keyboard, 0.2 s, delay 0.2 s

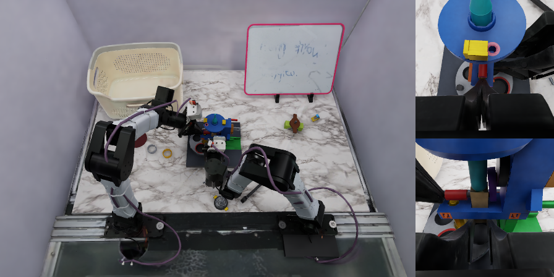R 30 879 483, 2 4 100, 100 1 -2, 20. L -23 834 504, 90 43 1, 3 -2 -100, 0. Camera 940, 1 87 49, 100 -1 0

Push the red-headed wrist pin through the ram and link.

R> x5 L> d3 r1
